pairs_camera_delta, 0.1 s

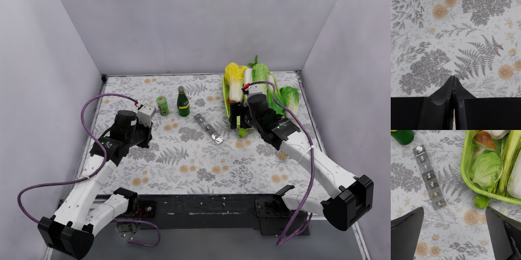R 176 -53 873, -24 -39 89, 97 -19 18, 75. L -178 24 871, 33 -25 91, 91 34 -24, 0. Camera 943, -3 -52 -85

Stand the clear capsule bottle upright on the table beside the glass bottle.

R: position x=+37 y=+33 z=+16 rotation rx=-5.8 ry=+5.5 rz=+3.2 grip=+1 | L: rotation rx=-0.1 ry=+0.0 rz=+0.0
